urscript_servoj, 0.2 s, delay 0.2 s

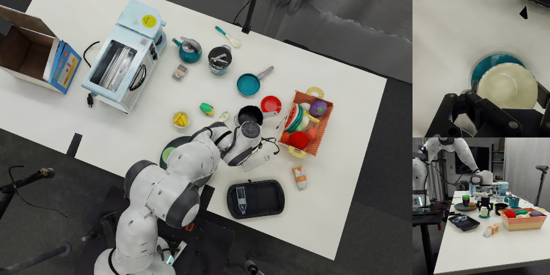R joints 6 41 -26 -115 17 148 -75, 527 -235 28, -12 -12 -99, -71 70 0, 84. Camera 315 -120 1395, 16 6 -98, 34 -94 0
servoj([0.0990, 0.7110, -0.4604, -2.0022, 0.2911, 2.5767, -1.3012])
rq_move(12)

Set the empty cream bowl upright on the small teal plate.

servoj([0.0966, 0.7381, -0.4589, -1.9841, 0.2962, 2.5835, -1.2915])
rq_move(0)
